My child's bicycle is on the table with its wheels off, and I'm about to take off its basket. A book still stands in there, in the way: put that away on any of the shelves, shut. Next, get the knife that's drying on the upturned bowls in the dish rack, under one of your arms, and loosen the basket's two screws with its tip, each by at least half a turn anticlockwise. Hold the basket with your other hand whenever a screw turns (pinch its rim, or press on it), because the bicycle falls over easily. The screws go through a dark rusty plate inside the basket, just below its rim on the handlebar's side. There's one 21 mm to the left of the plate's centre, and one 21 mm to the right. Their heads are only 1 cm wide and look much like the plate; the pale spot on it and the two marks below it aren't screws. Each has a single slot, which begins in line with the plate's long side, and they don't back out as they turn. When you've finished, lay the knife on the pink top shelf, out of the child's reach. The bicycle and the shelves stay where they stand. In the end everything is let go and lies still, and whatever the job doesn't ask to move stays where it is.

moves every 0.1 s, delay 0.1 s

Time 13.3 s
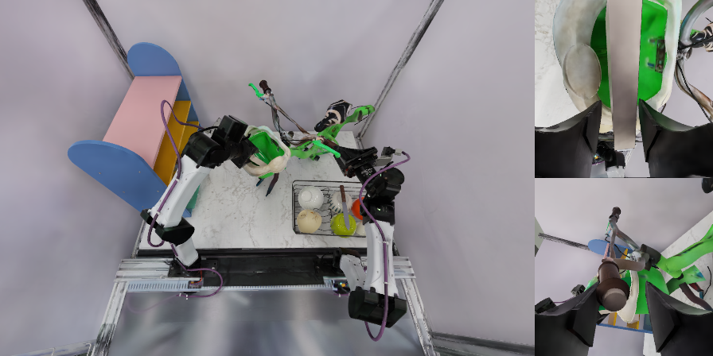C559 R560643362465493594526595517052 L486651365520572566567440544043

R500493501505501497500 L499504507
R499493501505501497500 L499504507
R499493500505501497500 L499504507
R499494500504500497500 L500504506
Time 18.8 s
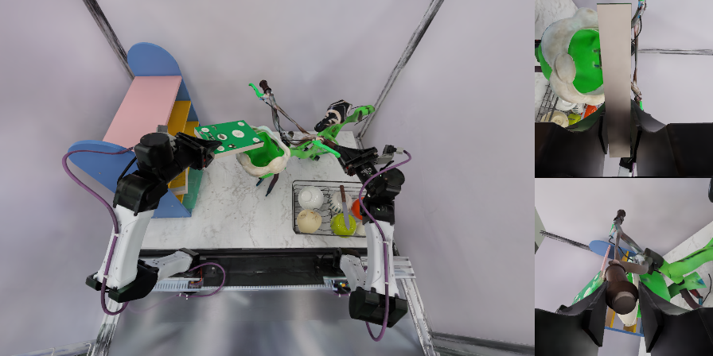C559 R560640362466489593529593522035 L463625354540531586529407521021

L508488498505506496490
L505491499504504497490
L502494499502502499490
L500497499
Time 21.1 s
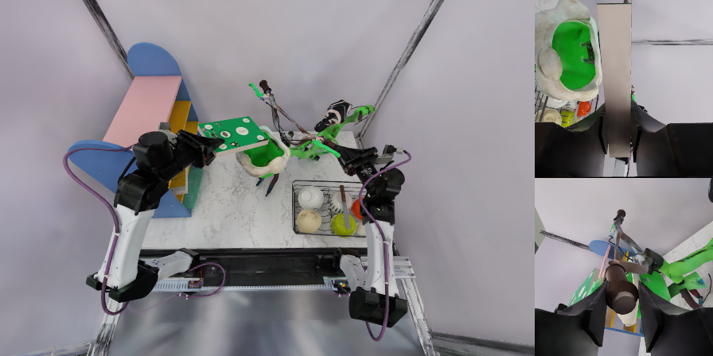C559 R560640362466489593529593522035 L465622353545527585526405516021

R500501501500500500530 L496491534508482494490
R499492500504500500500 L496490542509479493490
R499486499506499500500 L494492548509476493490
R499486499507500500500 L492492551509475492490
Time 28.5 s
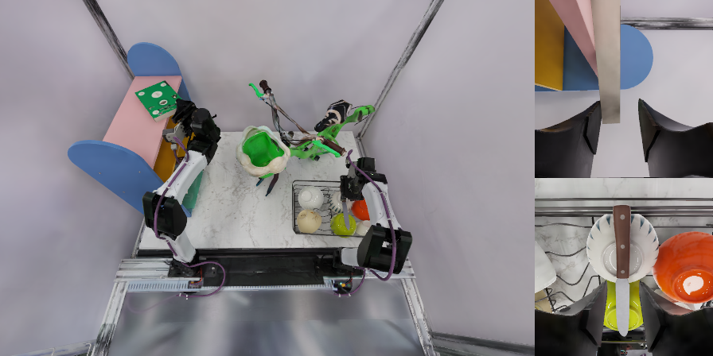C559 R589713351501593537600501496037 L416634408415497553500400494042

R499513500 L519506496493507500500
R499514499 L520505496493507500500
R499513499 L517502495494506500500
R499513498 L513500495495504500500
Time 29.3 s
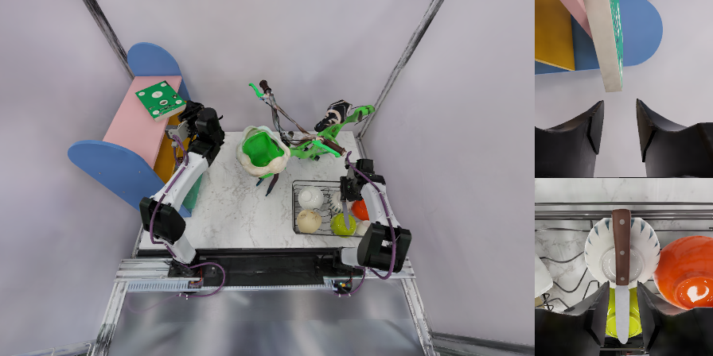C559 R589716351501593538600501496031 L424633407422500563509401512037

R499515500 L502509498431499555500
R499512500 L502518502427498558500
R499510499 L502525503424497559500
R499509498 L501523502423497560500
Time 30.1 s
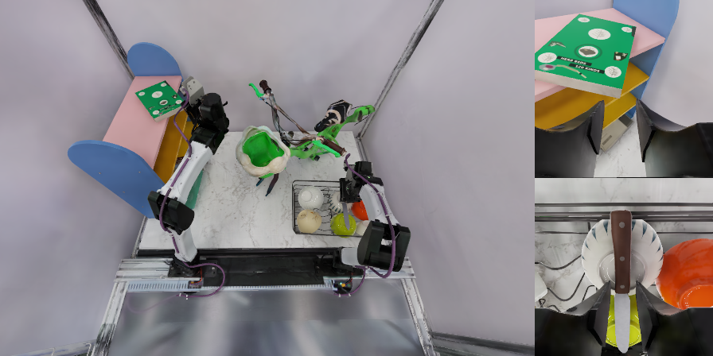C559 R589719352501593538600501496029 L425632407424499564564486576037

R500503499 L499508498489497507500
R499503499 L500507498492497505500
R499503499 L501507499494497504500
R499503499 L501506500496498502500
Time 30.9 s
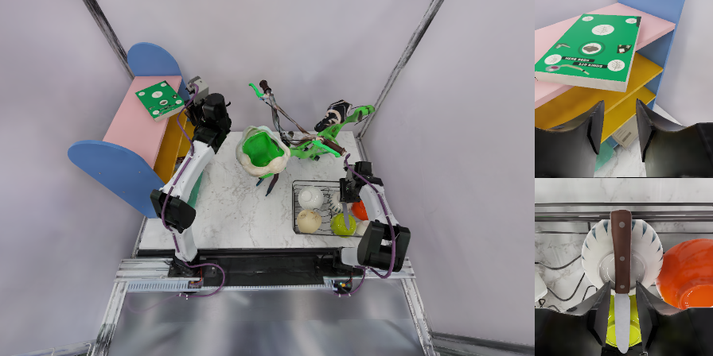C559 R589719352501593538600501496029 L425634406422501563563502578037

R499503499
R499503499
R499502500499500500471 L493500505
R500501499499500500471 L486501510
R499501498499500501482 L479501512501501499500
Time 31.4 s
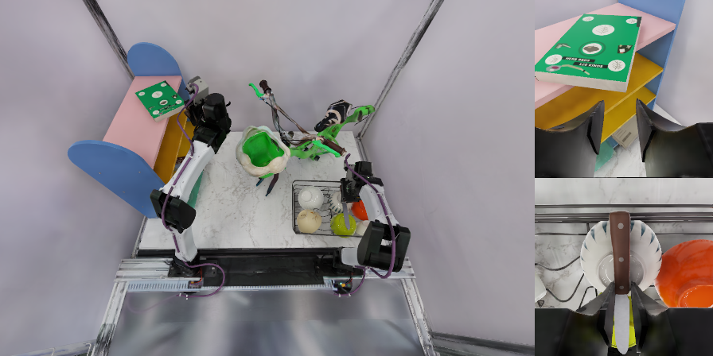C559 R589719352502592538600500496017 L425634406422501562562501578037

R498501498499500501484 L474502512500502498500
R498501498499500501484 L473503512499503498500
R498502498499500501483 L476503511498505498500
R498502498 L476502509498505498500
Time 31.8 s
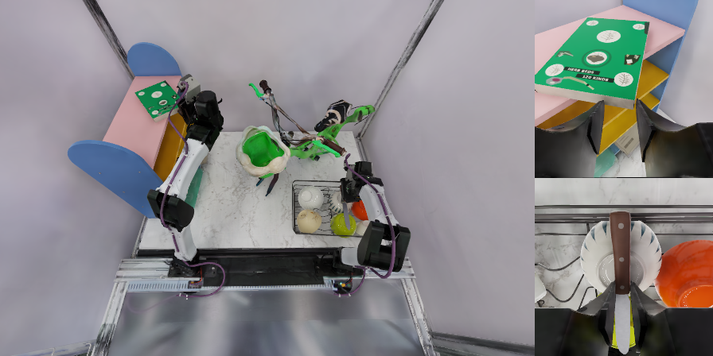C559 R589719352502592538600500496017 L418634409422502562562501578037

R499501498 L474503508498505498500
R498489497 L474501507498504497500
R498476496499499501490 L474499506499504497500
R497464489502494499490 L478497504500504497500
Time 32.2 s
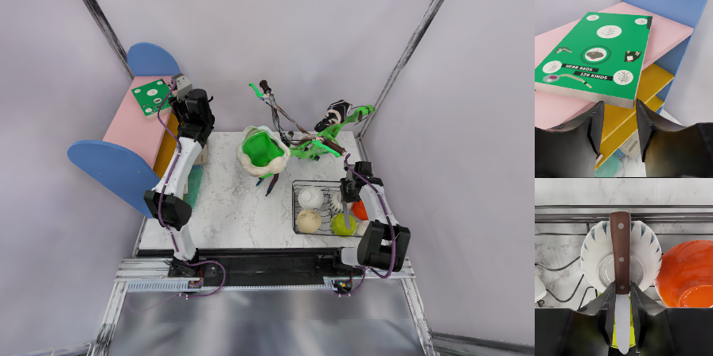C559 R589719352501592538600500496017 L411635411424505564565502576037

R496451484505490498490 L480500504500504497500
R498454488508490497490 L485501503500503498500
R494450486511486496490 L484500501
R490452484513482495490 L484500499
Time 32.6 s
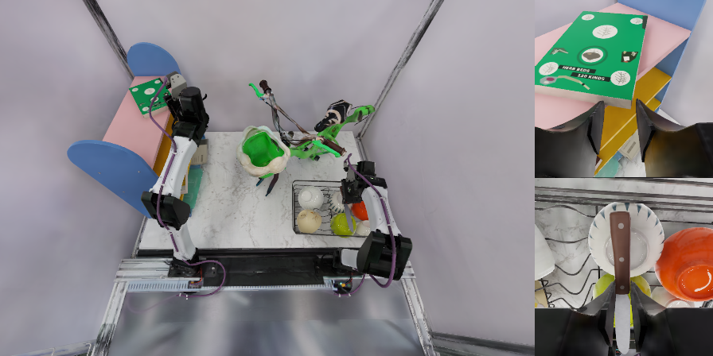C559 R588712347499592539600500504017 L409635413427506568568501573036

R483454482514478495490 L498497491499502499500
R479455483516475494490 L511495484500505499500
R473461485515474494490 L522492475501509499500
R470468487514474494490 L532488468502514498500
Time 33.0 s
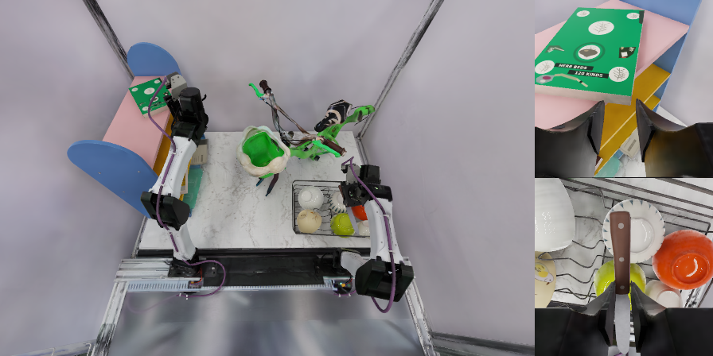C559 R584702342494587550597494522017 L409637412429508570570503571036

R478478491510481496490 L527484472504512498500
R479480491509483496490 L527482471506515496500
R479482491509483496490 L525488471505518495500
R480484492508485496490 L523495476504517496500
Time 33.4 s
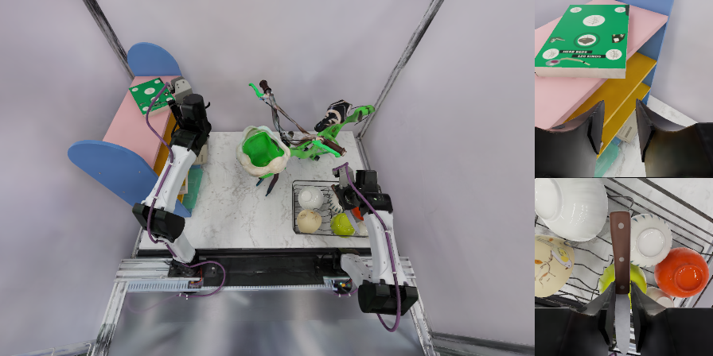C559 R576696340487582556591487540017 L418634404438509578578501562036

R478482491510484496490 L528491473505519495500
R478481491512484496490 L532489471506522494500
R482483493510486496490 L529492475505520494500
R481480493512485495490 L530491472506521494506
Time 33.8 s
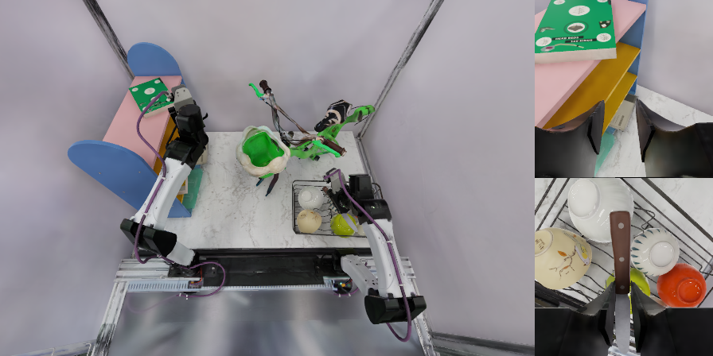C559 R568693337478578559582482555017 L425633395452510587588498548036

R481478495513485495490 L531491470506522493506
R483480496512486495490 L529497475504520494500
R482477497513486496490 L530496472505521494500
R482475498514486496490 L531497469504522493500
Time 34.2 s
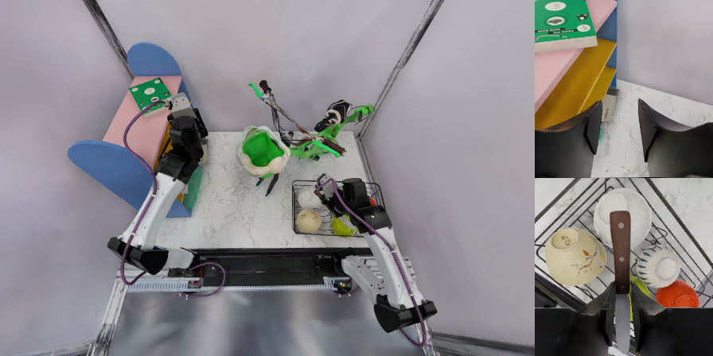C559 R561690334470574560570475567017 L432631387470508595595492531041

R484476500513488496490 L528501473503520495500
R480472500515486496490 L529499470504522494500
R480467502517486497490 L529500467504523493500
R481466504516488498490 L526504471503520494500
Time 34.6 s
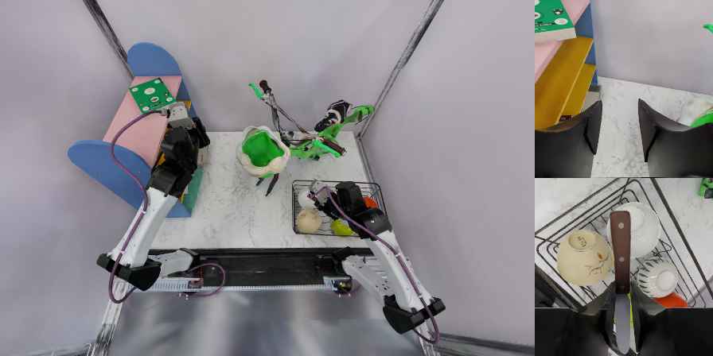C559 R555689331463573558557469576017 L439630378487507599598487513041

R479460505518488499490 L528502467504521493500
R478454507519487500490 L528503465504522492500
R479453508519489501490 L525506470503520493500
R477450509519488502490 L525505467503521492500
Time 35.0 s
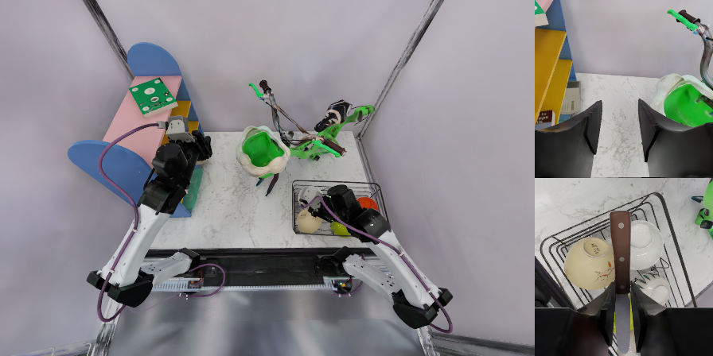C559 R548686329456570556541461582017 L446631368506505600598482495041

R475449509520487502490 L525505464504522492500
R477451509518488502490 L524508468503521493500
R474449509518487502490 L524508464503522492500
R473446509519487502490 L523506462504523491500
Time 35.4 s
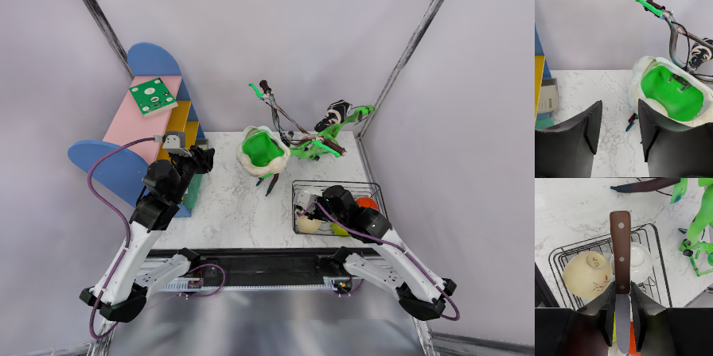C559 R541679329449566554527452584017 L450633357523501597594476478041

R475447508518488503490 L522508465503521492500
R473445508518486504490 L522508462504522492500
R473443509518486504490 L523506460504522491500
R474444507518487504490 L522508464504521492500
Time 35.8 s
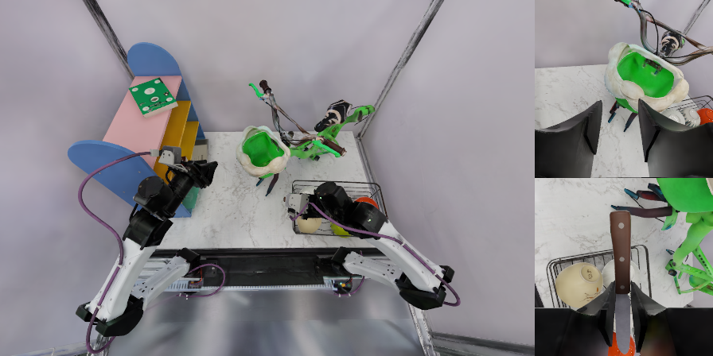C559 R533673330443565551512445583017 L455636346540498592587471461041

R470443505518485504490 L523506462504522491500
R470444504517484504490 L522504460505523490500
R474446505516485505490 L521503464505521491500
R471444504516484504490 L517502475503516493500
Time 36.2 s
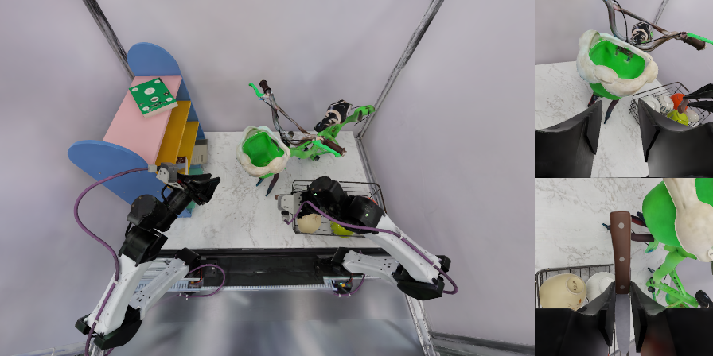C559 R524664331437561548498437578017 L459639334556491583576466445041

R469444501516482504490 L513497487503510495500
R472448500515484504490 L509496495503506497500
R471451501514483503490 L506497498503504498500
R470454502514483503490 L505498499502503498500
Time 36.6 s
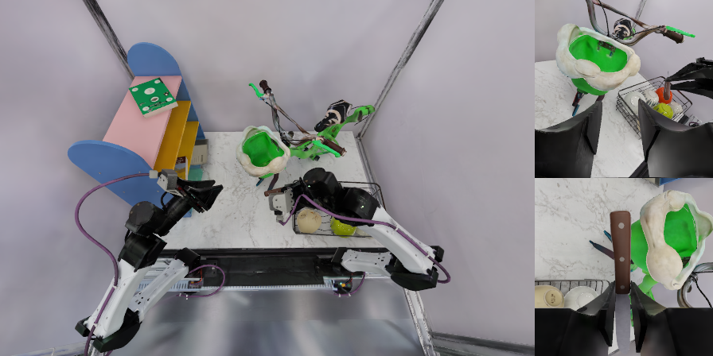C559 R515655332431558543486431570017 L461639330562489577570464439041

R473456502513485503490 L504498500502502498500
R469459504512485503490 L504498500502502498500
R467461506512485503490 L502498500
R469461506512487504490 L501498499
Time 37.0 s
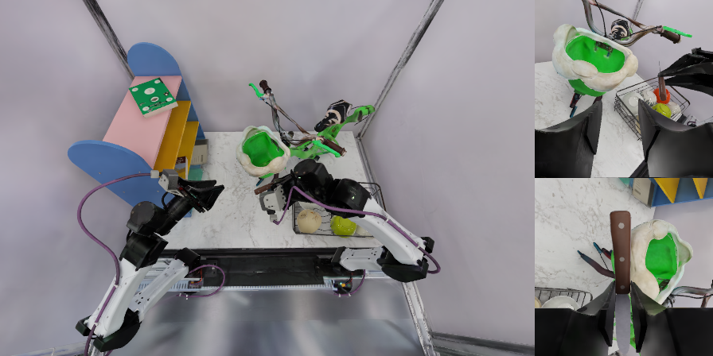C559 R505650335426557537474426563017 L462639330563487576568463437041

R466466510511488504490 L500498499
R465469512510489505490
R463468514510489506490
R472470510509492506490
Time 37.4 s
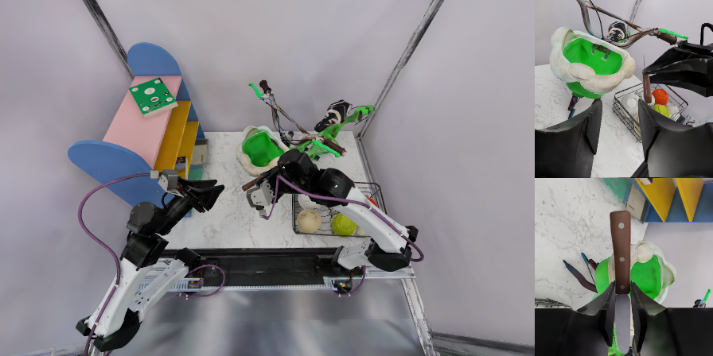C559 R494648339424558531465425556017 L463639329564486575567464436041

R476469509509493507490
R480465508509494508490
R480463508509495509490
R481466508508495509490
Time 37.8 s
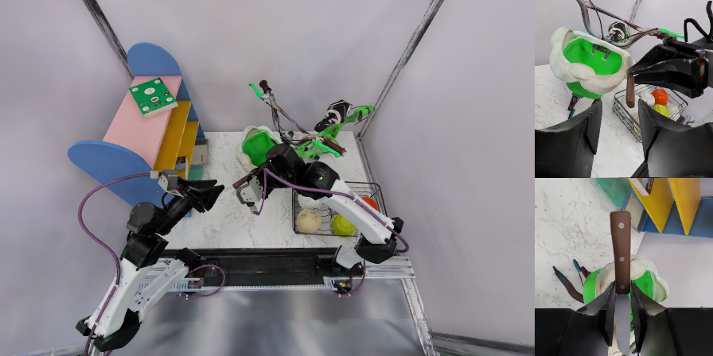C559 R486648342423558527460424551017 L463638329564486575567464436041

R485469507507496508490
R487468506507497508490
R489466505508497509490
R491467504507497508490
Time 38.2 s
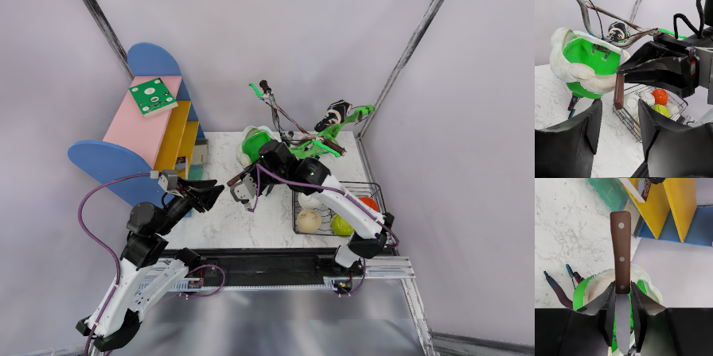C559 R482648344423558525458423549017 L463638329564486575567464436041

R491468504507498508490
R490468505507498508490
R494471503506498508490
R497471502506499508490
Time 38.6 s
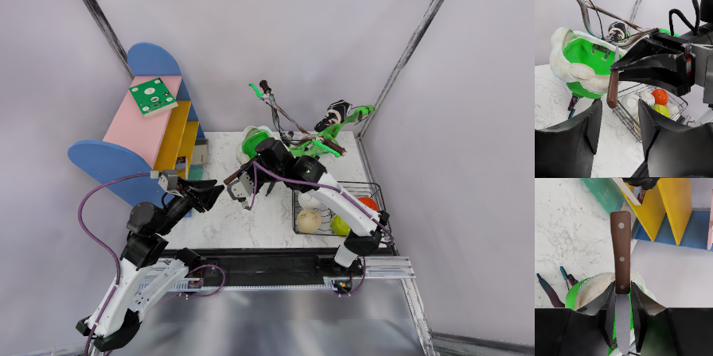C559 R479647346422558525458422547017 L463639329564486575567464436041

R499469500505499508490
R499469500505499508490
R499469500505499508490
R500470500505499508490
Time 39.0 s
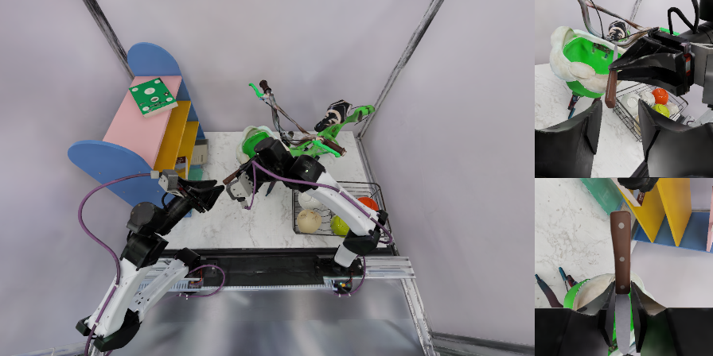C559 R478647346422557525458422546017 L463639329564486575568463436041

R500475499505500507490
R500482500503500505490
R500487500503500504490
R502489500502500503490
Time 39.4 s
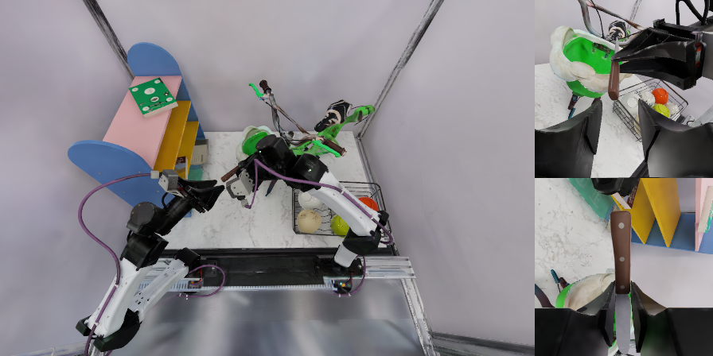C559 R478642346419553525461419544017 L463639329564486575568463436041

R501493499
R502495499
R502496499
R502496499
R502496498
R502497498
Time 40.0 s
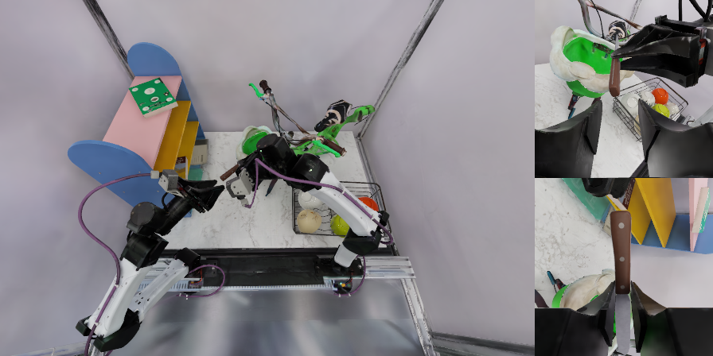C559 R477641346418551526462418543017 L463639329564486575568463436041

R502497499
hold
hold
R499502500
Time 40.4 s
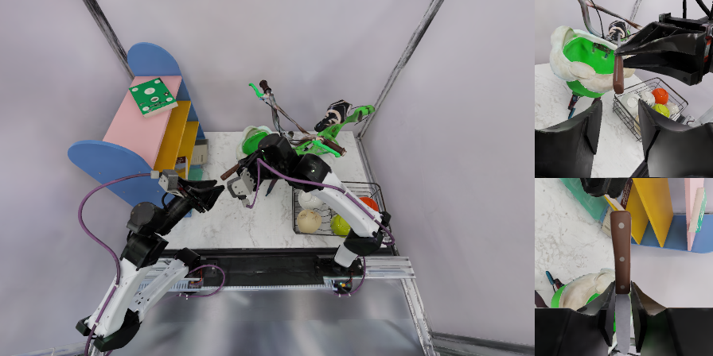C559 R478640345418550526463417542017 L463639329564486575568463436041

R499502500
R500502500
R500502501
R500502501
hold
R500502500
R499502500
R499502500 L508499509
R500502501 L516499517
R500502501 L515499517
R500502501 L516498521501499500494
L512495520503497499494
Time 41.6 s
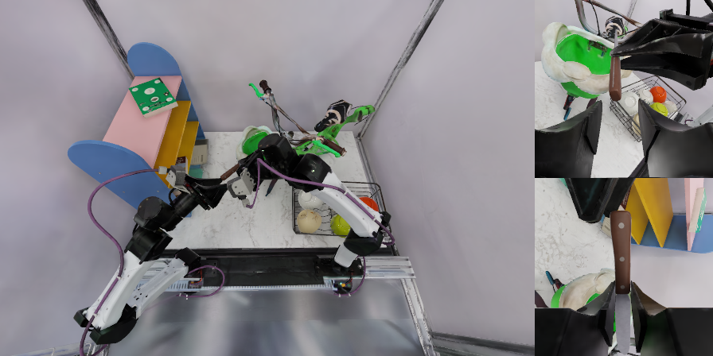C559 R478640345418550526463417542017 L467640332566489574566462435041

L512491518504498499495
L510492514504498499500
L508493513504498499494
L506491511505498499494
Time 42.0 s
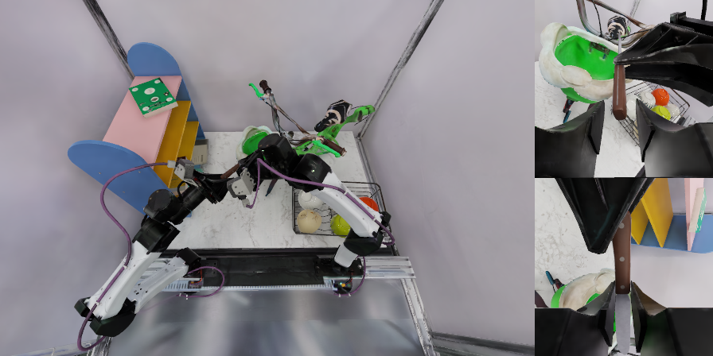C559 R478640345418550526463417542017 L471641337565490575567462437035

L506490510505499499500
L507492510505499500500
L507493509504499500500
L507491508504499500500
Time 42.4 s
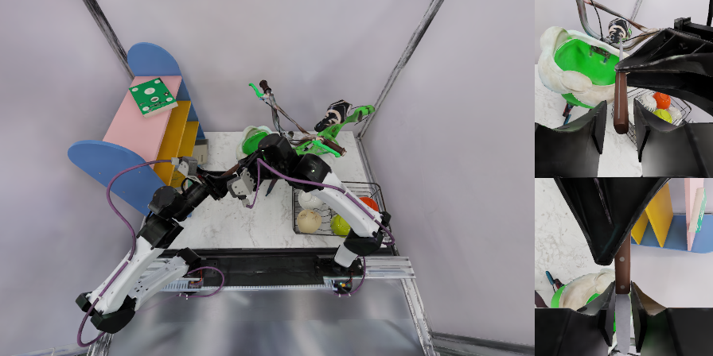C559 R478640345418550526463417542017 L472641340565489576568462437031

L506490508505499499500
L504489506505499499500
L501488504505499499500
L500489502505499499500
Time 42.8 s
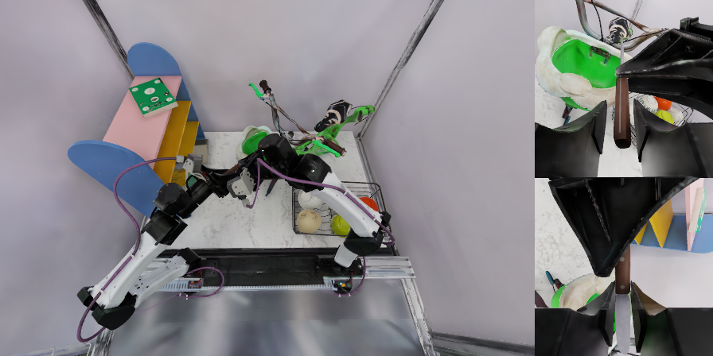C559 R478640345418550526463417542017 L475642342564490576568462437031

L500489500504499499500
L499489500505499499500
L500489500504500499500
L499490500504500499500
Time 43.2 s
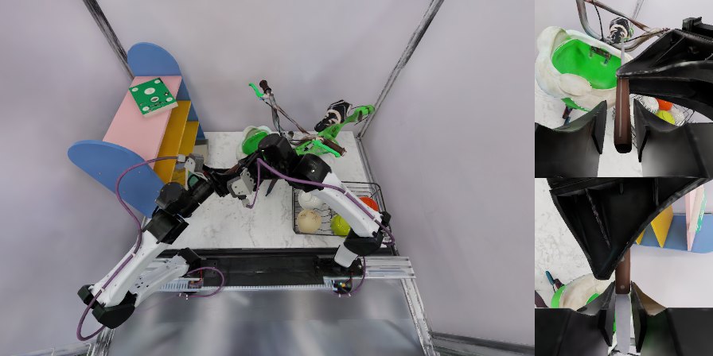C559 R478640345418550526463417542017 L475642343564490576568462437030

L499492500
L500497501
hold
hold
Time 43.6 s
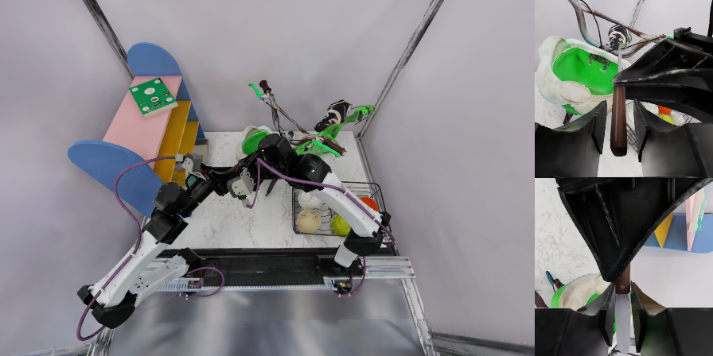C559 R478640345418550526463417542017 L475639343564486576568464436030

L501503500
L500503500
L500502500
L500502500
L500502500
L500502500
L500502500
L500502500499500501470
L500502500499500501470
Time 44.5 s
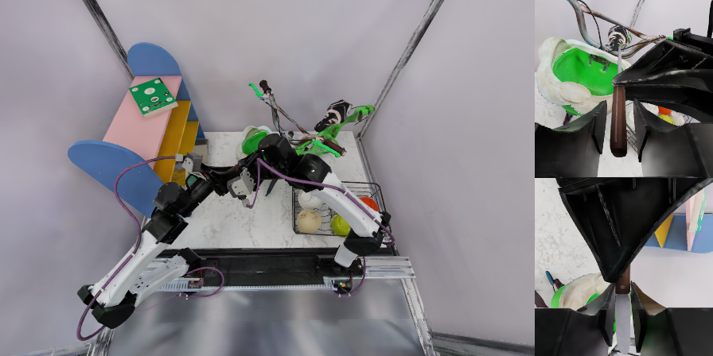C559 R478640345418550526463417542017 L475639343564486576568464436025

L500502500499500501481
L500502500499500501487
L500502500499500501487
L500502500499500501487
L500502500
